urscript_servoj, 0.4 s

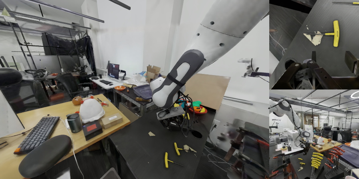R joints 40 51 -30 -111 24 127 47, 458 59 138, -44 -17 -88, 70 56 -45, 51. Camera 323 526 565, 70 -62 -36, -66 -75 1
servoj([0.7057, 0.8912, -0.5215, -1.9444, 0.4127, 2.2111, 0.8283])
rq_move(100)

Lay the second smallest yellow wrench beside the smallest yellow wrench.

servoj([0.7064, 0.8861, -0.5217, -1.9483, 0.4117, 2.2223, 0.8372])
rq_move(101)
